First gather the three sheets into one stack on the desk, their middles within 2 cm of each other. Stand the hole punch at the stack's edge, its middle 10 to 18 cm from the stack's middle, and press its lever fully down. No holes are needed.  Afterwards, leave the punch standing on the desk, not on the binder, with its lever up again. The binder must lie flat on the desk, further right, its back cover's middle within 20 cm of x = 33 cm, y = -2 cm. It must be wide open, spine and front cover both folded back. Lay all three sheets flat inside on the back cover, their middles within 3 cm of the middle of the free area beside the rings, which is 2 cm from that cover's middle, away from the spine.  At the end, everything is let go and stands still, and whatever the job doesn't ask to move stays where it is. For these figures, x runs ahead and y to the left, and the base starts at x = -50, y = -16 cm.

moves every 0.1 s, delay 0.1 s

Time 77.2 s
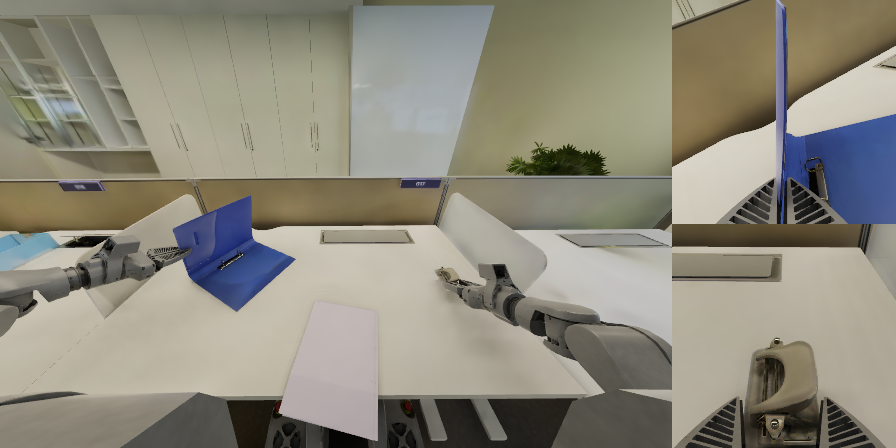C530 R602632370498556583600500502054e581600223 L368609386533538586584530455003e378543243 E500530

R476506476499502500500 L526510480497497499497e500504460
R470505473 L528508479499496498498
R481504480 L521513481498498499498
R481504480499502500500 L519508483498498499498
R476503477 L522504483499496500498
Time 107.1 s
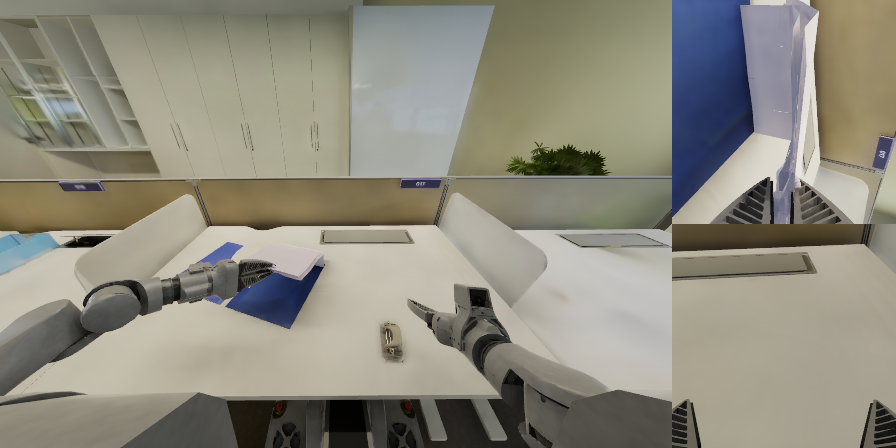C530 R569618339508557582599500490119e556585192 L446612366563537568514408537012e383559229 E500530

L494523486497500500490
L494529485497500501490
L493536482496500501490
L496524487
L496525489497500501490
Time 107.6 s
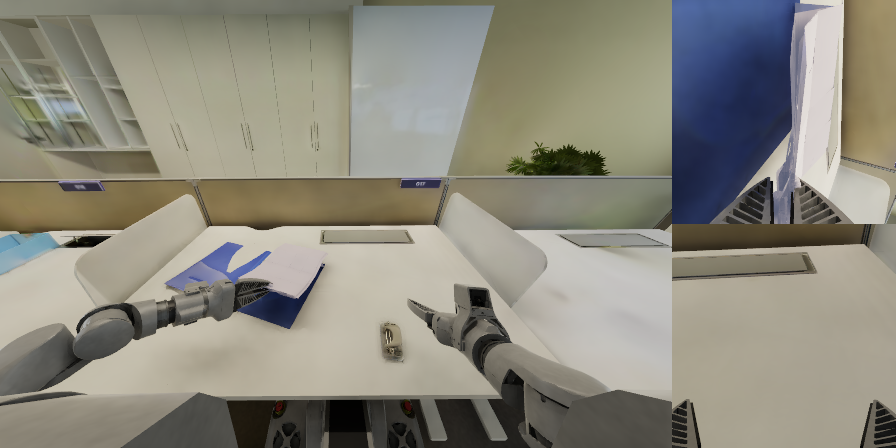C530 R569618339508557582599500490119e556585192 L443625359563541566515410541012e385561225 E500530

L496532487
L496529488498500501490
L497525492498499500490
L497527494498500500490
L498518496499500501514
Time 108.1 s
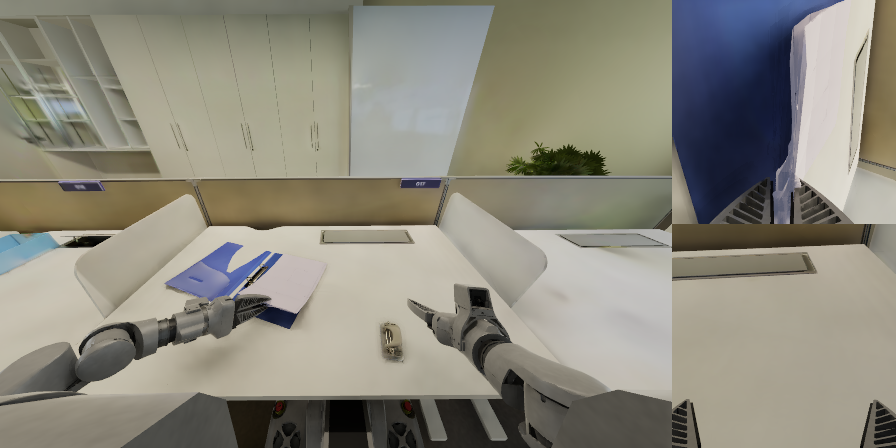C530 R569618339508557582599500490119e556585192 L442638354563543565515412544013e386563225 E500530

L498505500500500501509
L499501501500500500507
L498502501
hold
hold
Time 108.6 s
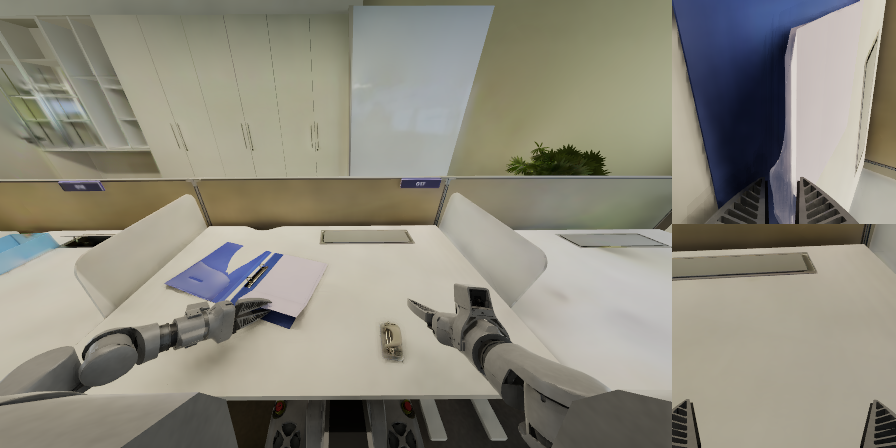C530 R569618339508557582599500490119e556585192 L442639354563544565515412544020e386564225 E500530

L490501488
L480501477
L475504469
L485506478
L483492476499500500533
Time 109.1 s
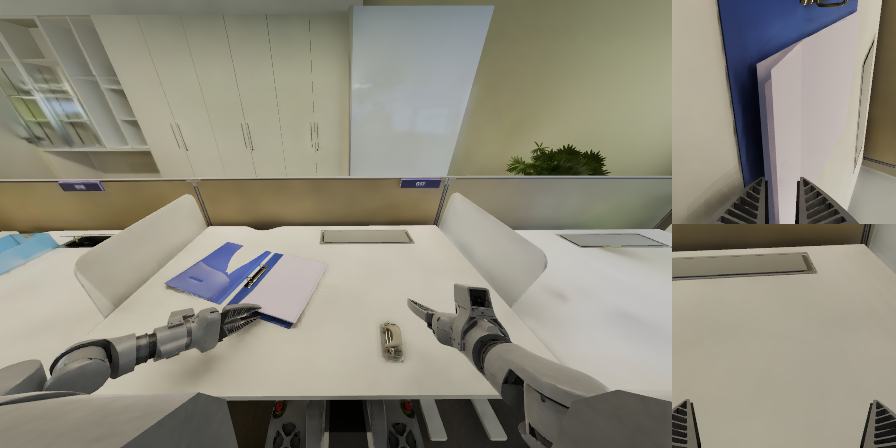C530 R569618339508557582599500490119e556585192 L433637346563543565516411544027e386558218 E500530

L476476471499500500533
L477467465499500500540
L480466465498500500540e500470472
L490481477498500500535
L499500488498501500517
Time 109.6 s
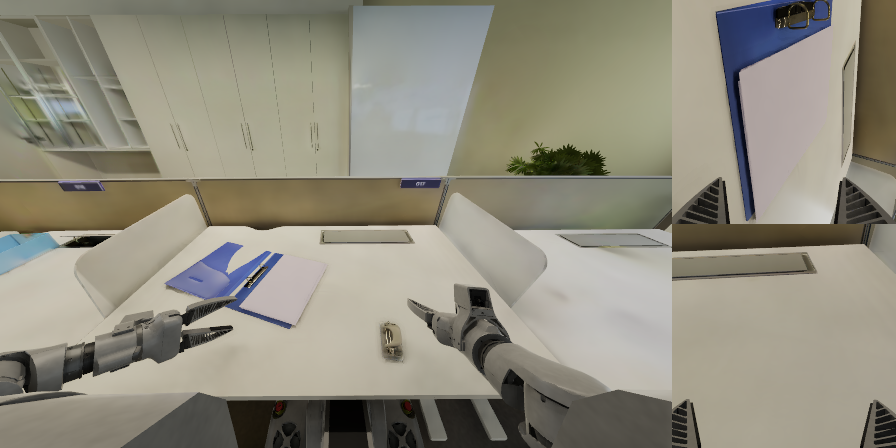C530 R569618339508557582599500490119e556585192 L424623334562543565516411544090e386550210 E500530

L501502496499500500506
hold
hold
L497501501
L498501501
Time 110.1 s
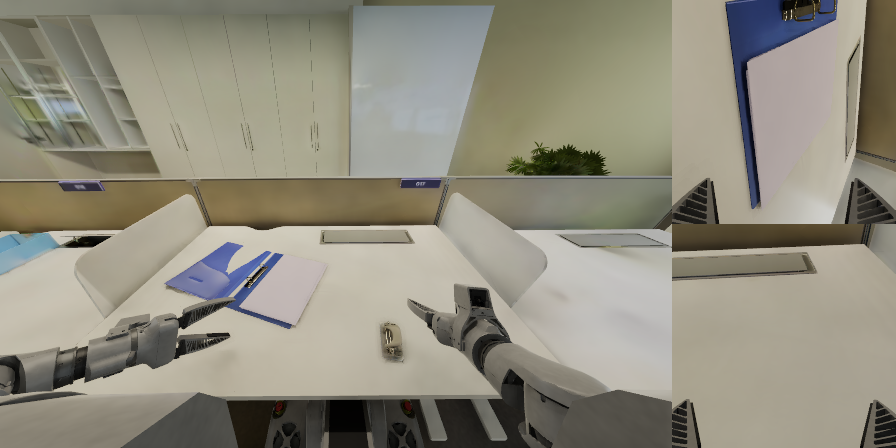C530 R569618339508557582599500490119e556585192 L424623333562544565516412544094e386549209 E500530

hold
hold
hold
hold
hold
hold
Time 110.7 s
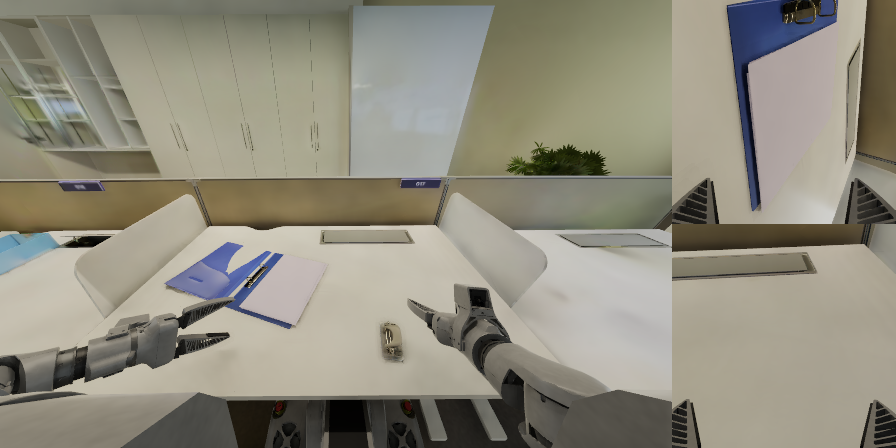C530 R569618339508557582599500490119e556585192 L424623334562544565516412544094e386549209 E500530

hold
hold
hold
hold
hold
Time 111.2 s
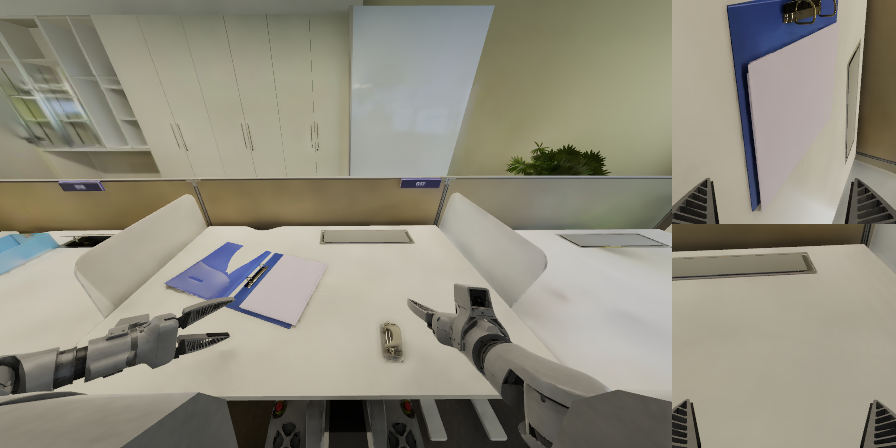C530 R569618339508557582599500490119e556585192 L424623334562544565516412544094e386549209 E500530

hold
hold
hold
hold
hold
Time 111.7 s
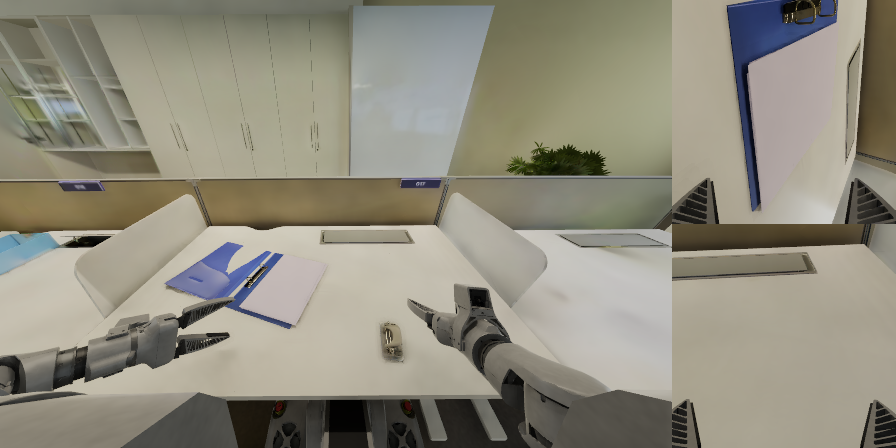C530 R569618339508557582599500490119e556585192 L424623334562544565516412544094e386549209 E500530

done
